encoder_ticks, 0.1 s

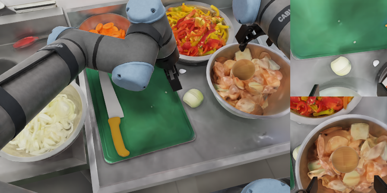R joints -93 -82 -110 -77 90 -3, 421 -435 227, 1 0 -100, 0 -100 0, 88. L joints -119 -101 -105 -52 75 -120, 410 -183 171, 5 -32 -95, 100 -2 6, 88. Camera -9 11 811, 49 -12 -86, -23 -97 0
989,1114,792,1175,3075,2010,88,690,901,852,1457,2905,685,88

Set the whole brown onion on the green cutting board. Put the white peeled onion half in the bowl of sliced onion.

985,1092,777,1200,3072,2006,88,654,787,838,1612,2876,544,88
